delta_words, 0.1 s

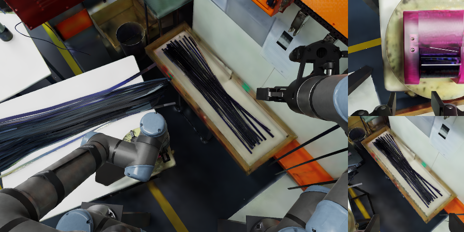R 248 559 274, 1 88 47, 100 2 -5, 88. L -84 965 231, 0 100 0, -37 0 93, 50. Camera 1072, -4 93 36, 100 4 0

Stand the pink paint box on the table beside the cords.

L left 3 down 20 near 2 open 1
